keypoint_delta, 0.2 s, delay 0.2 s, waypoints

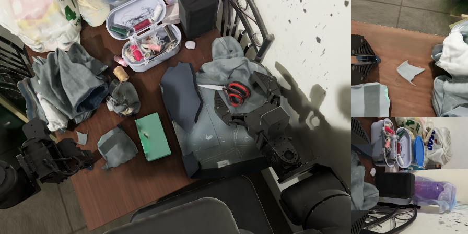R 92 708 284, -43 24 87, 90 0 44, 108. L -343 834 81, 0 100 -1, 81 0 58, 11. Camera 854, -8 97 25, 100 8 0

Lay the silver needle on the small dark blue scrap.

L500460500510501507491501493
